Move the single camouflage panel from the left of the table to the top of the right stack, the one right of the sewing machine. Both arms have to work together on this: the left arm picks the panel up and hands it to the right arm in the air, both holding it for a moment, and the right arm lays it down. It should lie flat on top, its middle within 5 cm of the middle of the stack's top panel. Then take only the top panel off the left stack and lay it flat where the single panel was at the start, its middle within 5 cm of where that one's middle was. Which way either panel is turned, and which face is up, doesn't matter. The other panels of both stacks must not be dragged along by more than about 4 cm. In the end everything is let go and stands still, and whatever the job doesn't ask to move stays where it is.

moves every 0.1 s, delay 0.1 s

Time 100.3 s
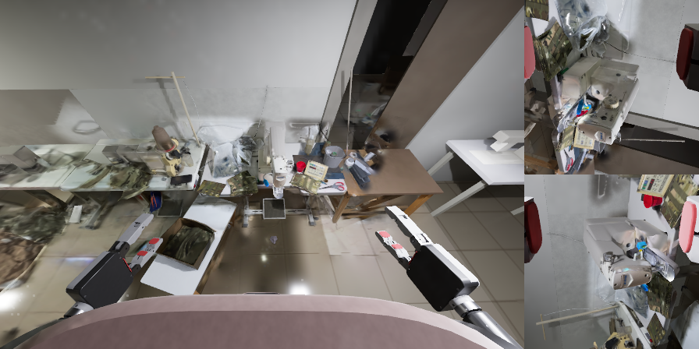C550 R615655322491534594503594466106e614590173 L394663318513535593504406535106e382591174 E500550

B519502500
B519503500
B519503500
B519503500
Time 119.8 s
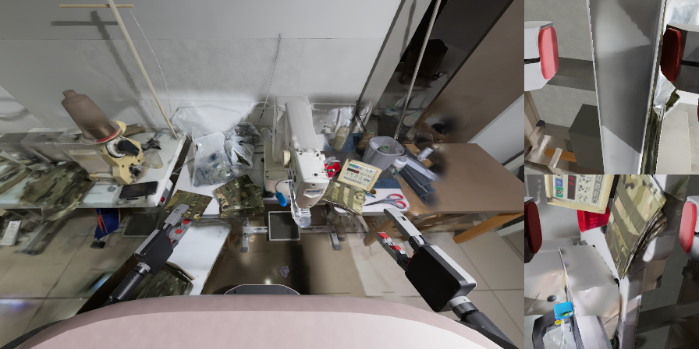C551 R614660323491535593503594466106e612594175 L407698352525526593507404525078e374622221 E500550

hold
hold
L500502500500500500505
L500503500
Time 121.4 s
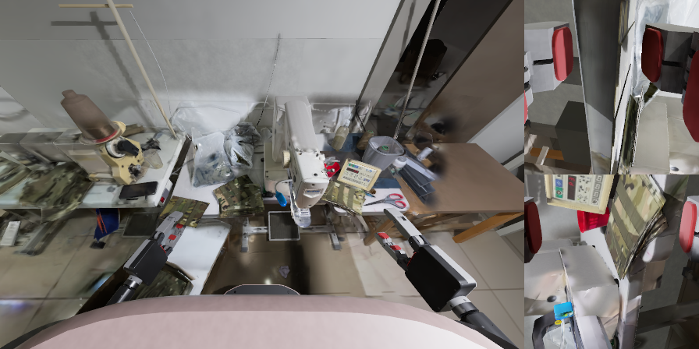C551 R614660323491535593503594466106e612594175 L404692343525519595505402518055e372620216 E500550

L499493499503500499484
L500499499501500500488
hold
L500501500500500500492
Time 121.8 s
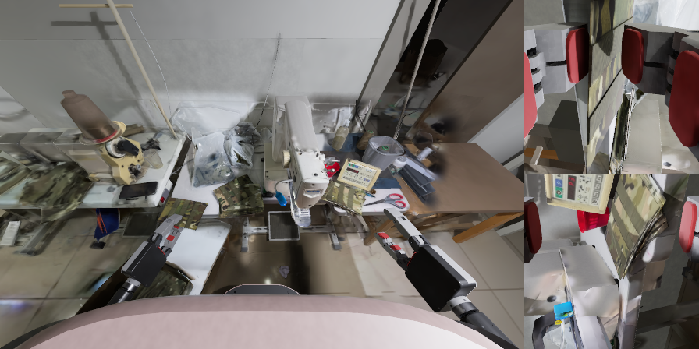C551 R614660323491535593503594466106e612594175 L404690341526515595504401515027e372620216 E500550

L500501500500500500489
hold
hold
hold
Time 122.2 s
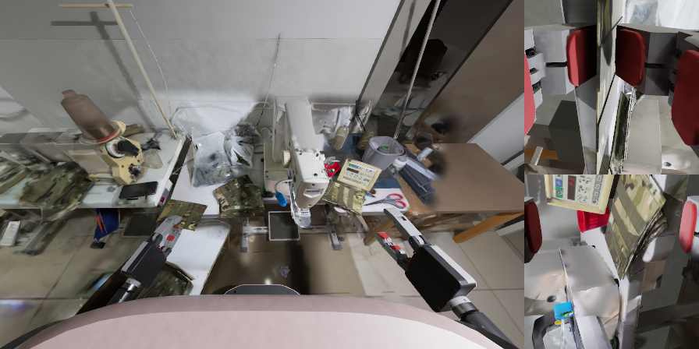C551 R614660323491535593503594466106e612594175 L404690341526515596504401514015e372620216 E500550

hold
hold
L500500500500500500496
hold
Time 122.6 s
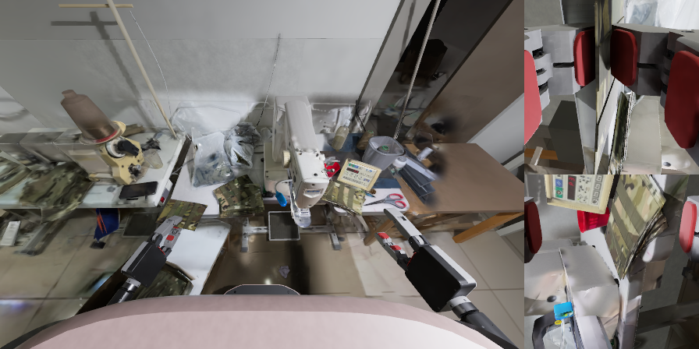C551 R614660323491535593503594466106e612594175 L404690341526515596504401514014e372620216 E500550

L500500500500500500508
hold
L500500500500500500505
L500501500500500500505
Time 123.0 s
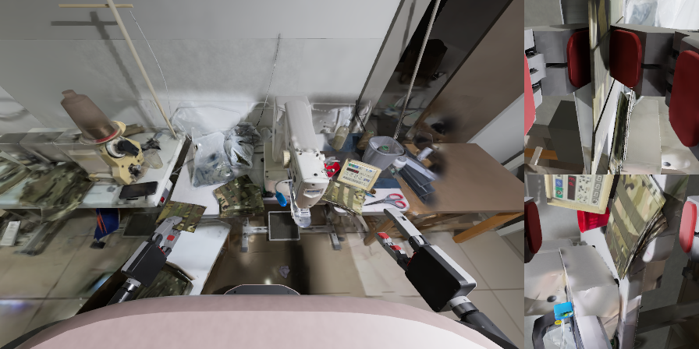C551 R614660323491535593503594466106e612594175 L404690341526515596504401514006e372620216 E500550

hold
L500500500500500500506
L500500500500500500505
hold
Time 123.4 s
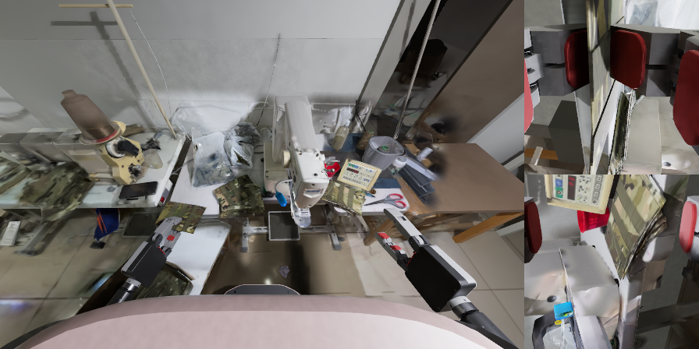C551 R614660323491535593503594466106e612594175 L404690341526515596504401514006e372620216 E500550

L500500500500500500505
L500500500500500500505
hold
L500500500500500500505
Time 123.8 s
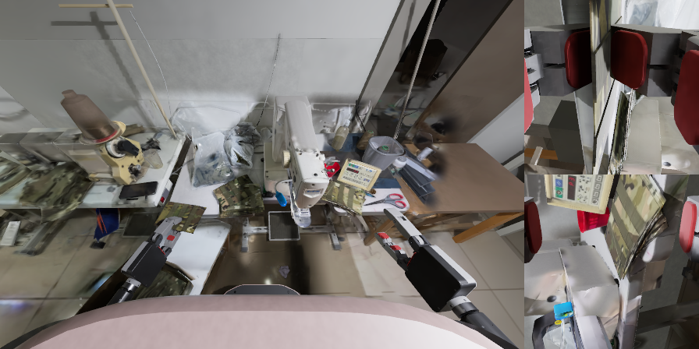C551 R614660323491535593503594466106e612594175 L404690341526515596504401514006e372620216 E500550

hold
L500500500500500500505
hold
hold
R492498494502496501500 L498498493500500500505
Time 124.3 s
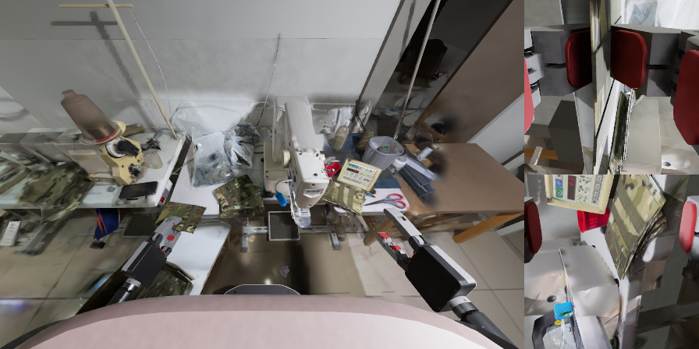C551 R614660323491535593503594466106e613594175 L404690341526515596504401514006e372620216 E500550

R483495488503491501500 L496496487500500500505
R474495482502486501500 L498492479500502499500
R470492479503483502500 L501487476500505499500
R468493477504482502500 L507482474501510500500
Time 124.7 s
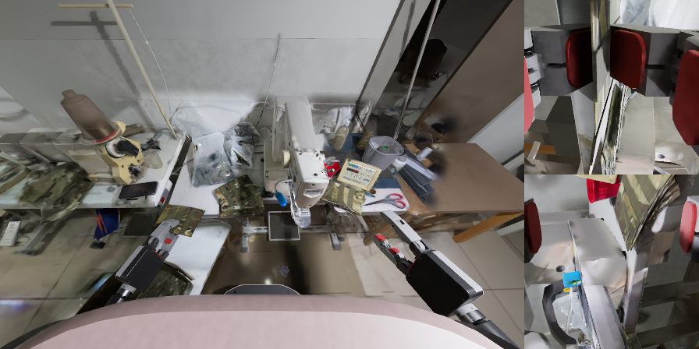C551 R606657318476529593505596471106e623589176 L404686335528514595503401514006e369617212 E500550

R466493475504481501500 L513476473502513499500
R465491475504481502500e521496511 L520472473502517499500
R467492477504482502500 L524469474502520499500
R466491477504481502500 L525467473503521498500
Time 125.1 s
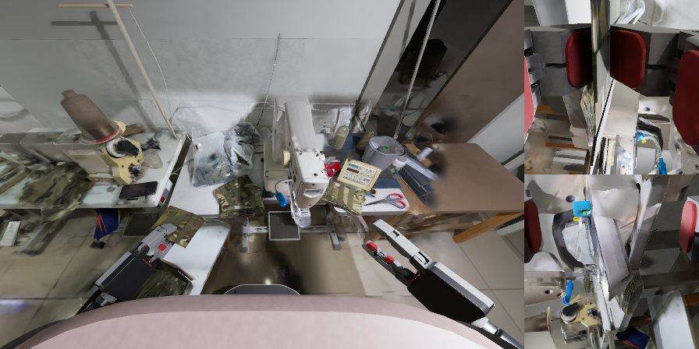C551 R591652308451522584509598480106e631586180 L410675325548511587504401510006e356609211 E500550

R465490476504481502500 L526467473503521498500
R464491477504481502500e514508518 L529471475502521499500
R464493478504481501500e510511518 L531473477502520499500
R462495481503481501489 L537477480502519498500
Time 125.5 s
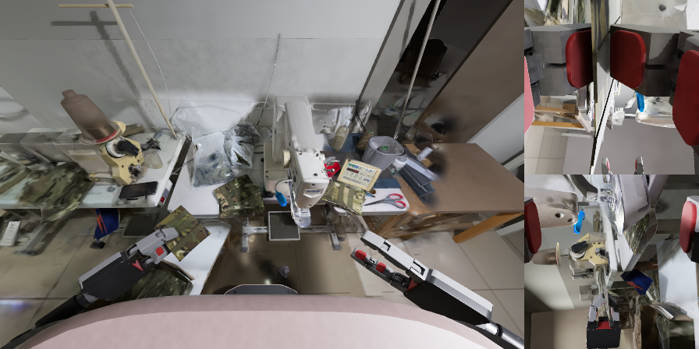C551 R575648297428515568511599489106e641587188 L422661313573506569503400505006e345600219 E500550

R459495481502481501489 L543481482502519498500
R458496482501481501492 L547486484502519498500
R456497483500481501489 L552488485502519497500
R456498483501481501492e512513535 L553488488501518497500
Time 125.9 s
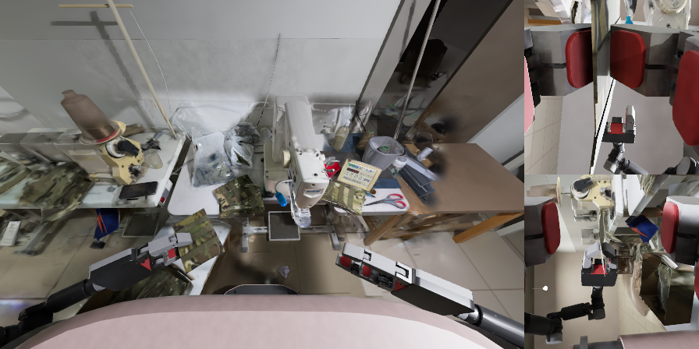C551 R557646290412513545511599494084e648591201 L442654305590501545500400503006e343599231 E500550

R455497482501480501489e510515541 L554488487501518498500
R458497484501481501489 L553487487502518498500
R460496485501482501493 L554488485502519497500
R467498488501485500500 L553488488502518497500
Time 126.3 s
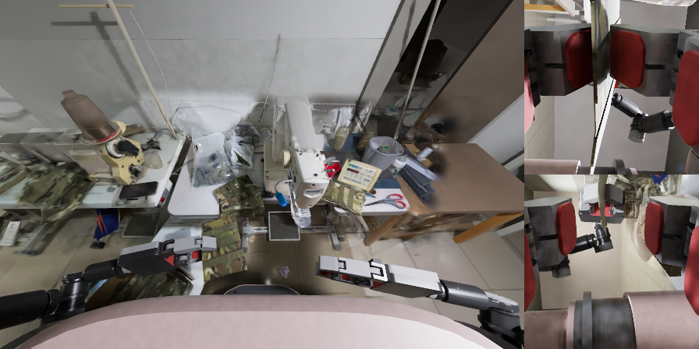C551 R538645282402511518510599498061e652596217 L465649298598497518497400502006e349605245 E500550

R472498491501488500494 L551488488501517497500
R485499496501494500500 L543490490501514498500e535516526
R497499500500499500506 L536492492502512498500e534514520
L518495500501505499500
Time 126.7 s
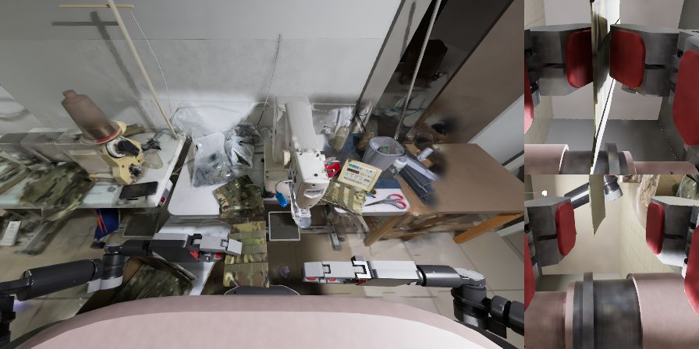C551 R529644278401510504511599500059e652600229 L485645293600494494494400502006e361610258 E500550

L504500500
hold
hold
hold
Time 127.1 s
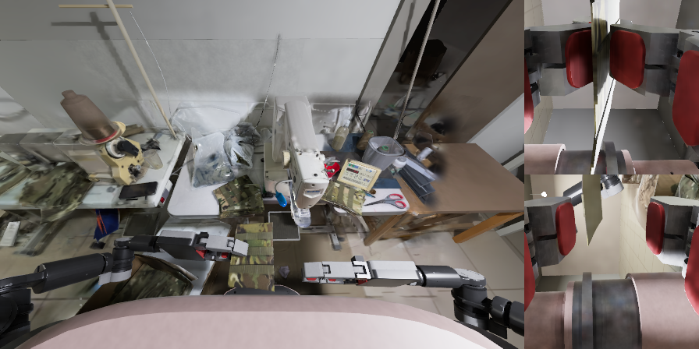C551 R529644278401511504511599500058e652599229 L488643292599493491493400501006e365612261 E500550

hold
hold
hold
hold
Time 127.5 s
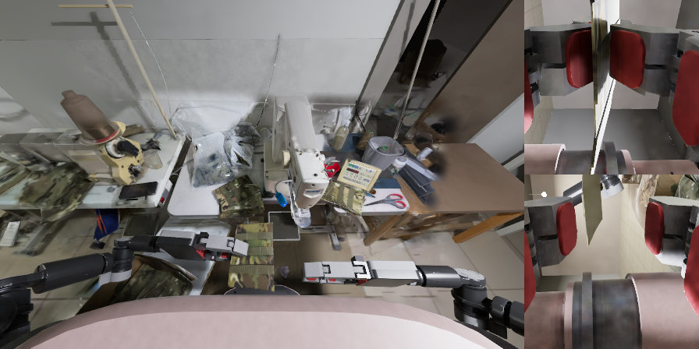C551 R529644278401511504511599500058e652599229 L488643292599493491493400501006e365612261 E500550

hold
hold
hold
hold
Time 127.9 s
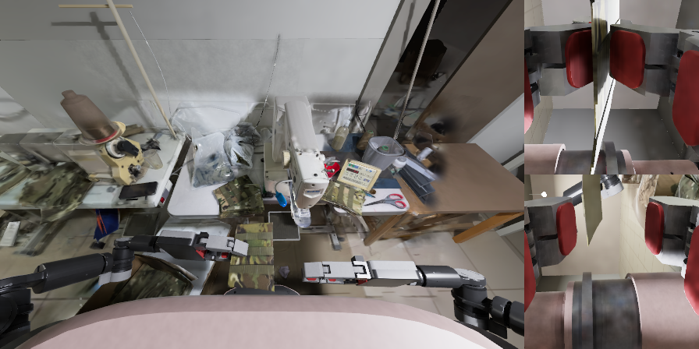C551 R529644278401511504511599500059e652599229 L488643292599493491493400501006e365612261 E500550

hold
hold
hold
hold
